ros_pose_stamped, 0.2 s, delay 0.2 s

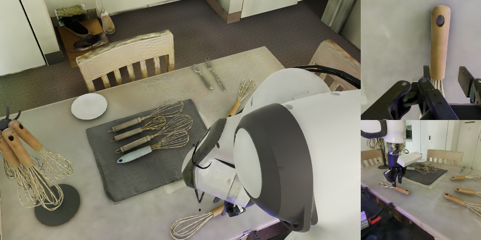R 301 -60 57, 1 14 -99, -99 -10 -3, 41. Camera -28 204 958, 59 -24 -77, -37 -93 0
pose: {position: {x: 0.3012, y: -0.0604, z: 0.0570}, orientation: {x: -0.740, y: 0.669, z: 0.044, w: 0.057}}
gripper: {position: 0.0410}

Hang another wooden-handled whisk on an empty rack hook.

pose: {position: {x: 0.3067, y: -0.0688, z: 0.0284}, orientation: {x: -0.747, y: 0.663, z: 0.037, w: 0.031}}
gripper: {position: 0.0413}
